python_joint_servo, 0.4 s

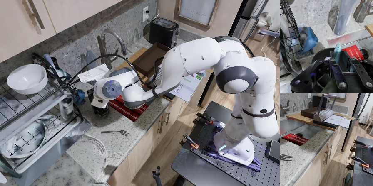R joints 36 24 -9 -99 -58 141 -92, 717 281 361, 68 -27 -68, -35 -94 2, 25. Camera 157 654 1074, 38 -52 -77, -81 -59 0
arm.servo_j([0.632, 0.425, -0.157, -1.727, -1.007, 2.459, -1.603])
arm.gripper.move(0.025)

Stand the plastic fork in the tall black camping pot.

arm.servo_j([0.638, 0.424, -0.162, -1.740, -1.009, 2.496, -1.587])
arm.gripper.move(0.034)
